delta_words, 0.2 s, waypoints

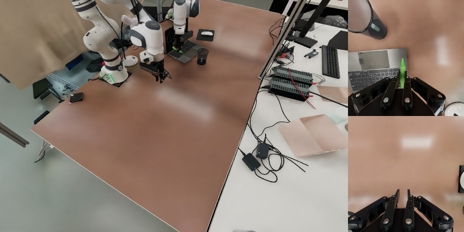R -106 722 771, -2 100 1, -87 -2 50, 27. L 28 782 1186, -2 100 -2, -71 -3 -71, 14. Camera 878, -1 83 56, 100 2 0

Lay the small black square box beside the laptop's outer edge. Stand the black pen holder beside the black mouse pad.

R left 49 up 6 near 61 cw 6 tipright 1 close 1 L left 28 down 14 near 37 tipaway 1 cw 1 tipright 1 close 14
